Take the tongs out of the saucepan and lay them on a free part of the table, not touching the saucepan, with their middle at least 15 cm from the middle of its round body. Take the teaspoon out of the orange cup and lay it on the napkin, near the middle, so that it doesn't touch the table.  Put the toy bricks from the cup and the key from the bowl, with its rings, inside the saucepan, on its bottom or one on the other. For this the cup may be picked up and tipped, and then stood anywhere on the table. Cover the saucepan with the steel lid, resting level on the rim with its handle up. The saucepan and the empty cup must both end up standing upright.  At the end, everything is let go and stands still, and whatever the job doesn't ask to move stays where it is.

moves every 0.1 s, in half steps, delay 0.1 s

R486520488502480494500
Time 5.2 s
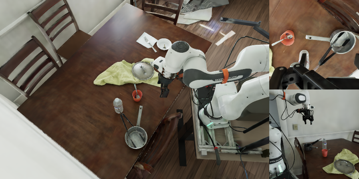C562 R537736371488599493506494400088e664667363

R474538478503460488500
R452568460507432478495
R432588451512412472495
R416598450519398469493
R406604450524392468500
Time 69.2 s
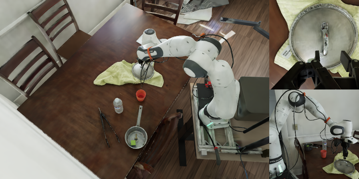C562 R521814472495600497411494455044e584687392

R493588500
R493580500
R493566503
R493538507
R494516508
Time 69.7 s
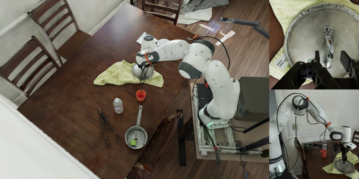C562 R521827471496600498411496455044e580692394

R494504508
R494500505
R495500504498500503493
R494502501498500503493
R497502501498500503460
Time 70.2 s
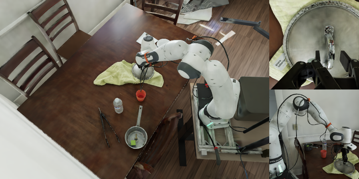C562 R520828472496600498411495455039e579693395

R499502502499500502463
R499500502500500500466
R500500500500500500476
R498500499500500500486
R498500499500500500488
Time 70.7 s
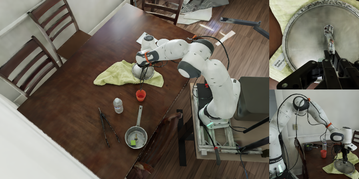C562 R520828472495600497411494455012e580693396

R500476500500500500488
R500452500500500500488
R501424498
R505400496
R510400492
R514410490
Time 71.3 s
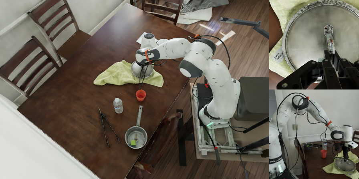C562 R518820474492600498412492454012e582691395

R519438486497502493490
R520462485498502492490
R520480485498502492490
R520488485498502492490
R522488486498504492490
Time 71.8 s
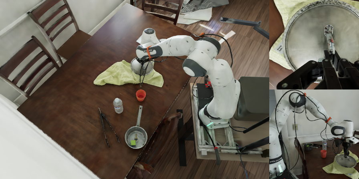C562 R517813474491600497412491453012e585687394

R521488487498504492490
R518488488500502493490
R512488489
R507490493
R503494495
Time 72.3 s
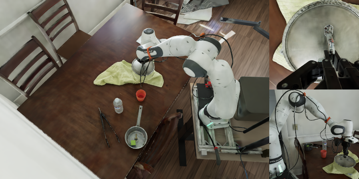C562 R520813473495600497411495454012e585686392

hold
hold
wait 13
R494490474
R491478446
R487458399
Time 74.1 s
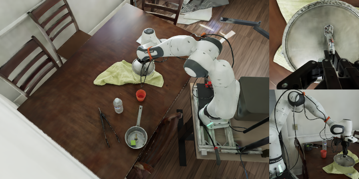C562 R520812471496600497411495454012e586684391

R487438360
R490422333502504501490
R495416322
R502416323
R507418326
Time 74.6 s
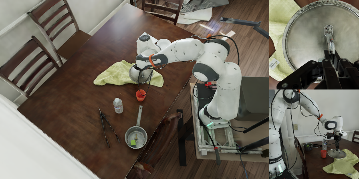C562 R514802447498600497412497453012e593676381

R510422330501504503490
R508424331
R506434328
R507440323498504499490
R506458320
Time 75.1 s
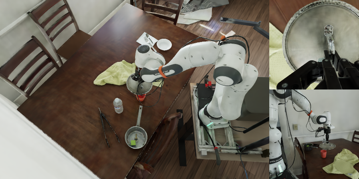C562 R510790416497600499411497454012e607667371

R505472319
R502494323
R503510325499504497490
R501526331
R499536335
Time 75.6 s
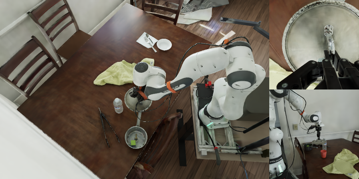C562 R508787382499600499411498454012e613665365

R492544337500504500490
R486550340
R483554341503506499490
R478554340
R473554344
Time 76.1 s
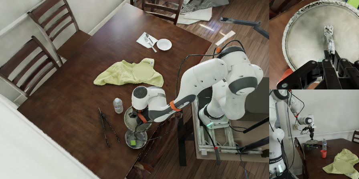C562 R507795347500600500411500455012e608667359

R467554349
R471564390
R474574429
R478570468
R482560490
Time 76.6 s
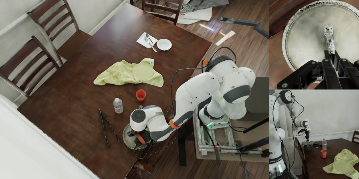C562 R505804327500600500411500455012e600671352

R484536499
R487516498
R489504498
R491500499
R493500500
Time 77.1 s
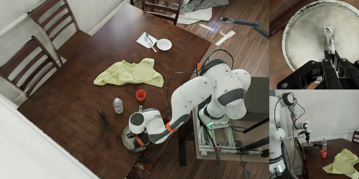C562 R504810326500600500410501455012e595673350

R496500499
R497502501500502500528
R497502501500500500527
R497502501500500500527
R500504500501500498518
